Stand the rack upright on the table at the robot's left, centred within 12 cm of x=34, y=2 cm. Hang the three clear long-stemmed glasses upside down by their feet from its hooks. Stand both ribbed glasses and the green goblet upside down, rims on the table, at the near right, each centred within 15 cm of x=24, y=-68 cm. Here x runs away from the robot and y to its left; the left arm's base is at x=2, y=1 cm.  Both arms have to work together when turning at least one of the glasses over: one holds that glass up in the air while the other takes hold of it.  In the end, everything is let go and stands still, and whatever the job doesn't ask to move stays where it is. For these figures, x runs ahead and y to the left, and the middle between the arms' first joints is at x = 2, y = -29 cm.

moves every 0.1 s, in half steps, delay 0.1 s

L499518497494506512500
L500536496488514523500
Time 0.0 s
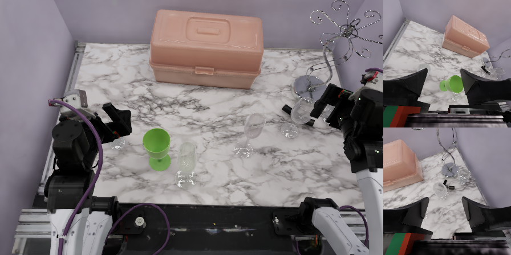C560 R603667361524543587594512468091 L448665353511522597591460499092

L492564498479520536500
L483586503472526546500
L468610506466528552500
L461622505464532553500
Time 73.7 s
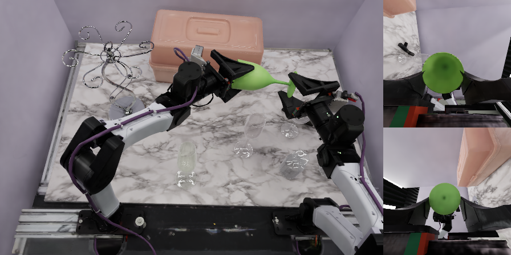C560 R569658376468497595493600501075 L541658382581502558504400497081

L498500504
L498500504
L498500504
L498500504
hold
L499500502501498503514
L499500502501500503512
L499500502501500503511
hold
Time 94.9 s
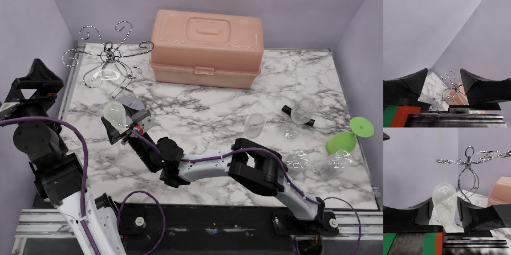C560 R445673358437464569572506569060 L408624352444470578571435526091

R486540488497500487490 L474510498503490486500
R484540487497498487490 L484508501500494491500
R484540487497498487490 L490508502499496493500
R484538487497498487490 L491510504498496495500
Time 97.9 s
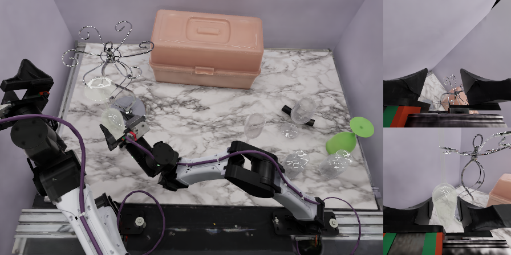C560 R443678357435469569573502569060 L403625351437474573563428529091

R502500566
R502508566497500496490
R499516558497496496490
R493524544498492495490
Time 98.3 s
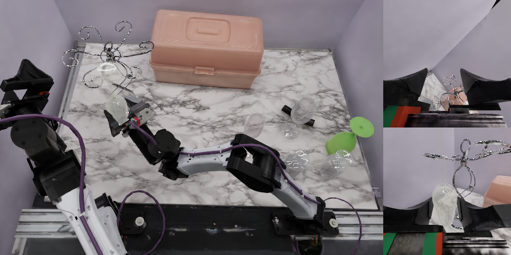C560 R446675367439468573576504565060 L403625351437474573563428529091

R490532537497492492490
R481538533497492489490
R475542535495492488490
R466544532497492489490
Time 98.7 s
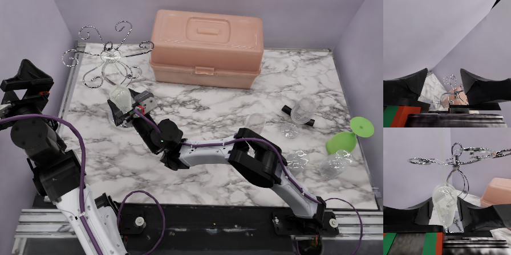C560 R448672374440466573576504565060 L403625351437474573563428529091

R459552531495492488490
R452568523494494486490
R448578514492494485490
R449572503492492485490
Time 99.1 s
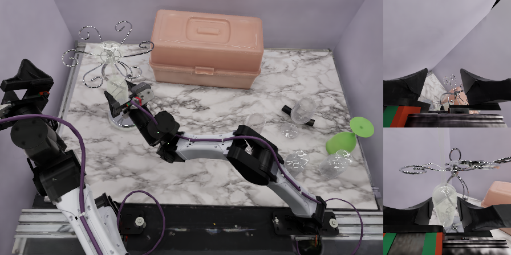C560 R445670379441465572576505565060 L403625351437474573563428529091

R451564499494492486490
R454558497494494486490
R454550494495494488490
R455548488495494488490
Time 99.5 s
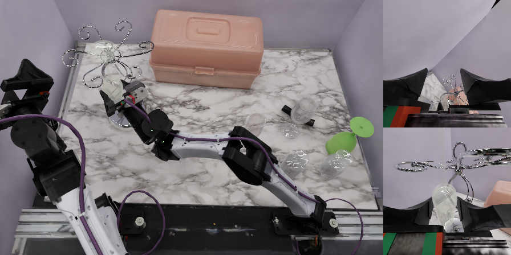C560 R441671381440465573576504565060 L403625351437474573563428529091

R454550481495494488490
R455554474493494487490
R458556472493494487490
R461558471493496487490
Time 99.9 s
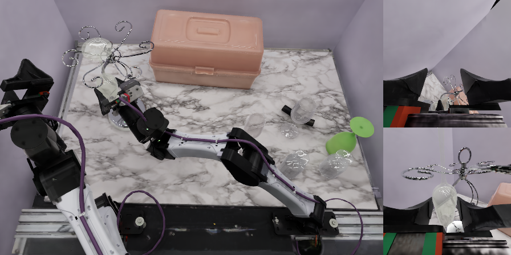C560 R438668380440464572575505566060 L403625351437474573563428529091

R466558474493496487490
R467556476493498487490
R467556476494498486490
R471538474496498491490
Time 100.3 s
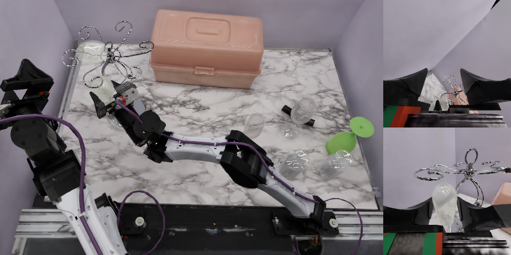C560 R436668377439465571575505566060 L403625351437474573563428529091

R473522470496498494490
R478510464499498497490
R480494456500496500490
R477532452499494493490
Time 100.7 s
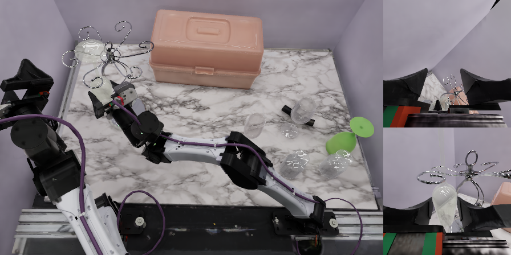C560 R435667376441465573576507565060 L403625351437474573563428529091

R474564451498492486490
R476564459498494486490
R480562469497494487490
R485550481498496490490
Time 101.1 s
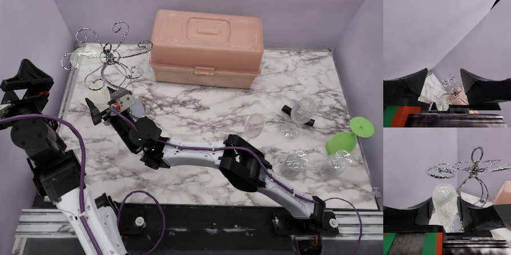C560 R433668371439467572575506566060 L403625351437474573563428529091

R489548487498498490490
R489548487498498490490
R489548487498498490490
R490546488498498490490
R490544488497498492490
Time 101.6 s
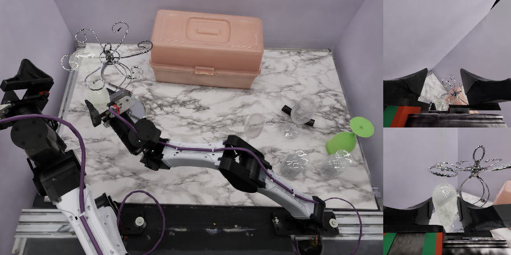C560 R433669371438467572575505566060 L403625351437474573563428529091

R491536491499498493490
R493526496
R498514504
R503500508
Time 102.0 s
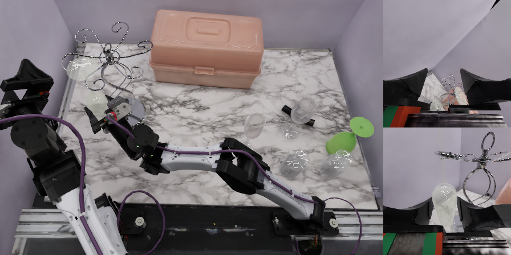C560 R431675368436470571574503567060 L403625351437474573563428529091

R504492509
R504490506
R504490506
R504490506
R504490506
R501490503
R500492500
R500492500
R500492500
R500492500
R500492500
R500492500
R500492500
R504462497503492508490
R509430496504486513490
R508434493504482513490
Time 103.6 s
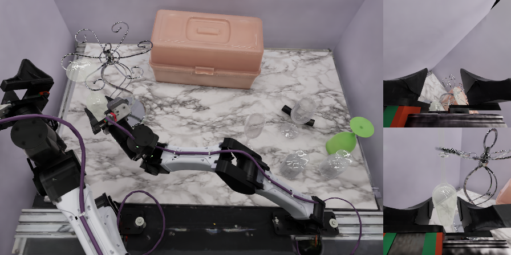C560 R431675368436470570573502568060 L403625351437474573563428529091

R509440491503480511490
R516444495503484513490
R521450498503490513490
R515486488499494506490
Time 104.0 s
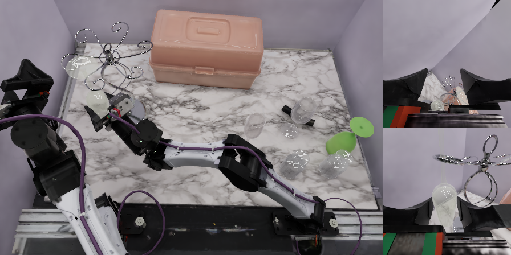C560 R432673369431469565568502573060 L403625351437474573563428529091

R507518474496496500490
R502514474
R504498479
R503478481499498506490
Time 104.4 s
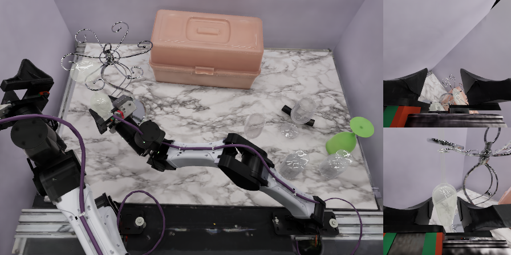C560 R433678369430471565568500573060 L403625351437474573563428529091

R501476480499498506490
R501476480498498508490
R501476480498498508490
R502476483499498506490
R504474488499498506490
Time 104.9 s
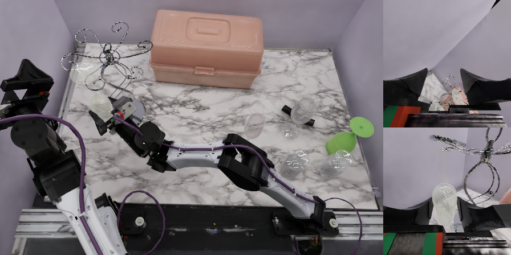C560 R433678368429472565567501574060 L403625351437474573563428529091

R506472496499500506490
R507476504
R505490507
R503506508
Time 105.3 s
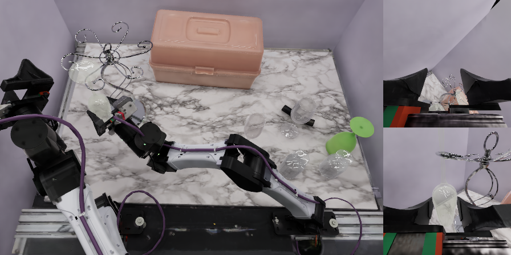C560 R433674366430469564566503575060 L403625351437474573563428529091

R499516506
R499518506
R499518506
R497518505
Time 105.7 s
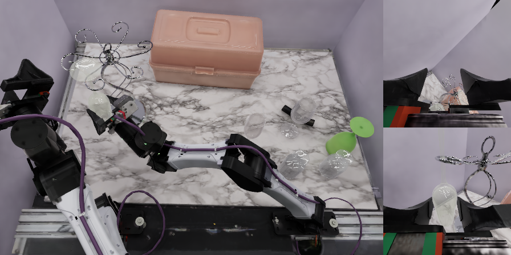C560 R433673366430468564567504574060 L403625351437474573563428529091

R497516505
R497516505
R498516504
R496516503
R497516501
R497514501
R497514501
R497512501
R497512501
R497510501
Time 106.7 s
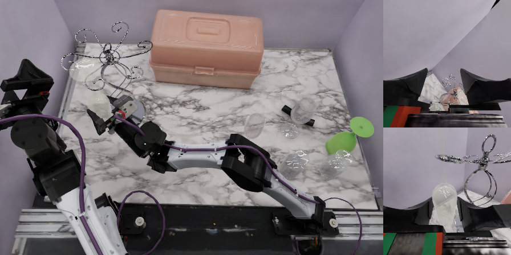C560 R433673366430469564567503574060 L403625351437474573563428529091

R497510501
R510476494504502506490
R523440490508502515490
R530444490506502514490
R534448495507502513490
R538444499507502513490
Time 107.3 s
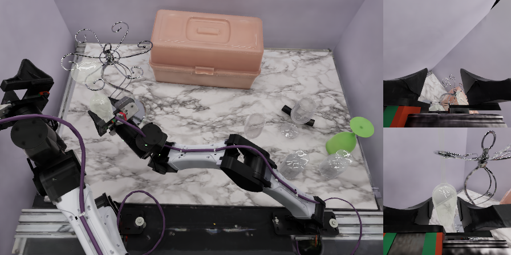C560 R434676366430470565567503574060 L403625351437474573563428529091

R543430504506502514490
R542436510508502515490
R542444519506502514490
R529462522507502517490
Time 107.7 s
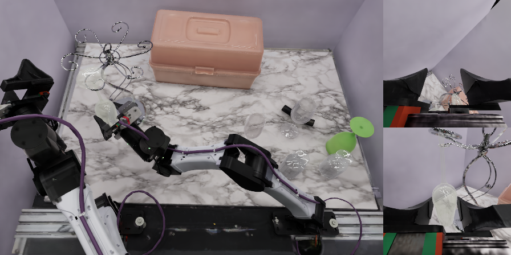C560 R437681366430472565568502574060 L403625351437474573563428529091

R516482517507500517490
R504482506508498520490
R496498500509496518490
R490508502507498517490
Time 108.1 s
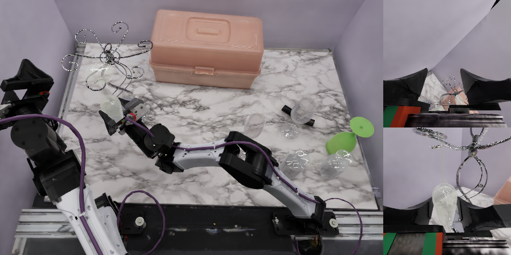C560 R440682370432469566569503572060 L403625351437474573563428529091

R488502501506498519490
R485490499506496519490
R483490498505496516490
R487490498504496513490
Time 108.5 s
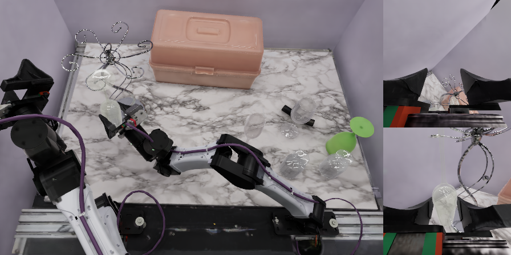C560 R438688371433466566569505572060 L403625351437474573563428529091

R491490495503496511490
R495490497503498508490
R497490496502498505490
R496490498
